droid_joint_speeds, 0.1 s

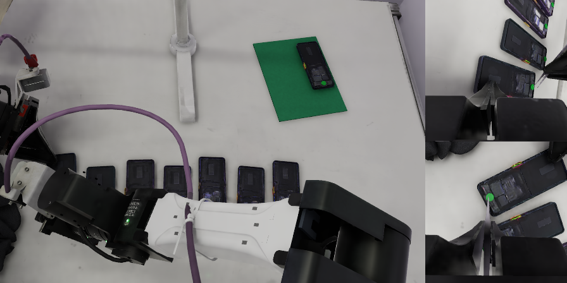R joints 70 116 72 -3 3 -4, 179 158 38, 28 63 -73, 94 -33 8, 8. L joints 7 126 77 -68 58 73, 299 218 26, -14 -87 -47, -72 -24 65, 0. Camera -2 4 722, 44 -11 -89, -2 -99 11

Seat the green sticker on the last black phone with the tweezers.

[0.00, 0.01, -0.01, 0.05, -0.01, 0.01, 1.00, 0.00, -0.10, -0.01, 0.05, -0.04, -0.01, 1.00]
